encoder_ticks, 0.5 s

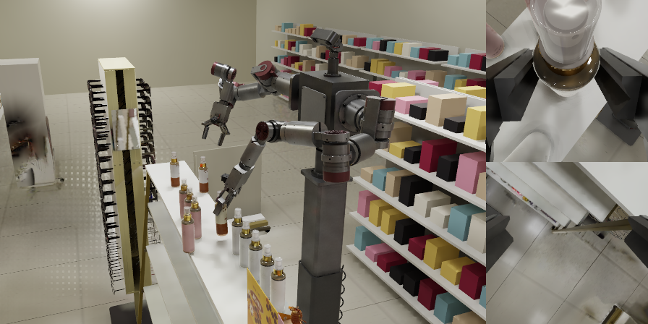R joints 136 -27 -86 -122 84 130 13, 323 -468 134, 32 1 -95, 60 -78 20, 82. L joints -6 39 9 -105 -84 54 -24, 497 238 126, 30 -37 -88, -77 -64 1, 40. Camera 942 1675 848, -32 -88 -34, -94 34 0
3600,1740,1064,661,2998,3530,2191,82,1978,2493,2152,857,1095,2659,1778,40

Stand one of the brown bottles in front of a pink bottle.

3600,1740,1064,661,2998,3530,2191,82,1988,2422,2136,823,1091,2662,1828,0
